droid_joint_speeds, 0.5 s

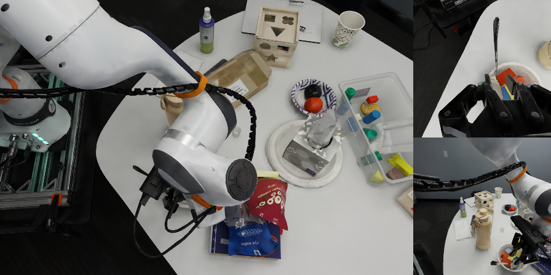R joints -21 23 -11 -116 3 110 -5, 390 -241 128, -43 25 -87, 51 86 0, 36. Camera 468 -476 909, 3 43 -90, 100 -6 0

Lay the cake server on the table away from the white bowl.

[0.00, 0.02, 0.00, -0.10, 0.01, 0.11, 0.00, 0.59]
